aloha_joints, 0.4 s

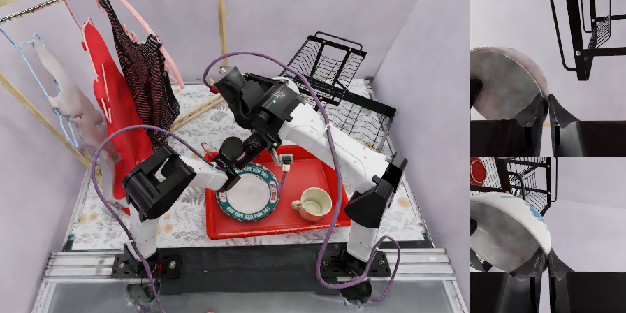R joints 52 108 118 -56 64 -43, 377 -87 368, 90 -31 -31, 27 -18 95, 6. L joints -48 115 56 74 4 108, 380 -82 262, 60 -75 26, 41 1 -91, 6. Camera -128 22 850, 52 2 -86, 0 -100 -3
[-0.838, 2.001, 0.971, 1.296, 0.063, 1.882, 0.06, 0.899, 1.880, 2.052, -0.969, 1.112, -0.743, 0.07]

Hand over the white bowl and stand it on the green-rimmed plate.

[-0.838, 2.000, 0.970, 1.282, 0.059, 1.886, 0.00, 0.899, 1.878, 2.044, -0.972, 1.110, -0.750, 0.28]
